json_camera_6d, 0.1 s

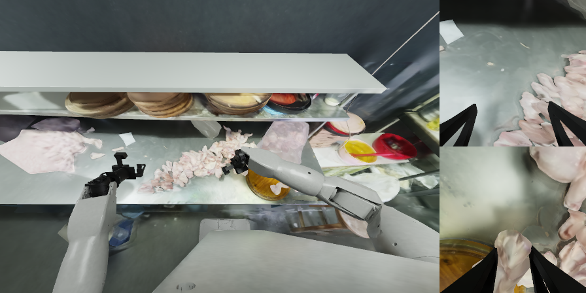R 112 148 786, -2 53 85, -44 -77 47, 38. L -464 109 679, -1 -24 97, 100 0 1, 89. Base. Head 0 58. Camera 822, 1 -52 -85
{"right": {"position": [0.112, 0.148, 0.786], "rotation": [-0.897, 0.366, -0.249, -0.442, -0.767, 0.466], "gripper": 0.038}, "left": {"position": [-0.464, 0.109, 0.679], "rotation": [0.007, -0.971, -0.237, 1.000, 0.004, 0.015], "gripper": 0.089}, "base": [0.000, 0.000, 0.000], "head": [0.000, 1.018]}

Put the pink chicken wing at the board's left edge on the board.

{"right": {"position": [0.157, 0.129, 0.792], "rotation": [-0.924, 0.319, -0.209, -0.381, -0.794, 0.474], "gripper": 0.032}, "left": {"position": [-0.464, 0.109, 0.680], "rotation": [0.008, -0.972, -0.236, 1.000, 0.005, 0.016], "gripper": 0.089}, "base": [0.000, 0.000, 0.000], "head": [0.000, 1.019]}
